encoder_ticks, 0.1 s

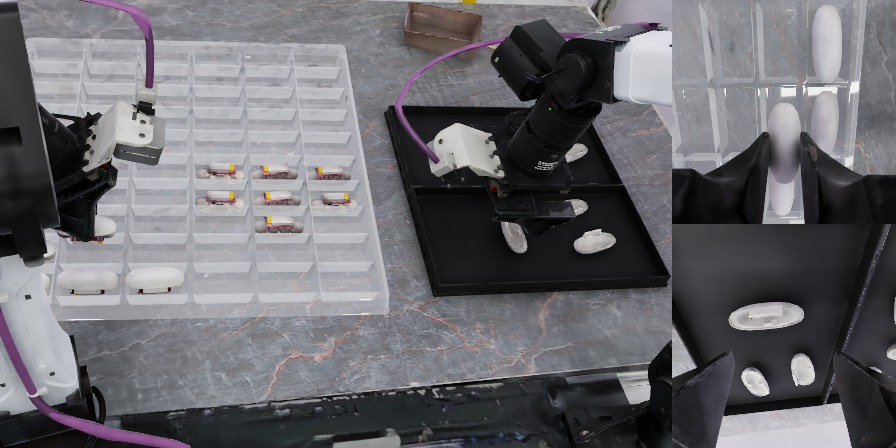R joints 24 93 62 -52 0 -68, 280 -211 71, 12 6 -99, 99 4 12, 76. L joints 13 90 59 -69 34 107, 240 293 81, -2 -58 -82, -100 1 2, 22. Camera -266 190 713, 61 -20 -77, -12 -98 16
2327,3101,2754,1458,2047,1275,76,2196,3072,2721,1258,2430,3260,22

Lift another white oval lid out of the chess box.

2327,3101,2754,1458,2047,1275,76,2195,3076,2718,1268,2428,3255,0
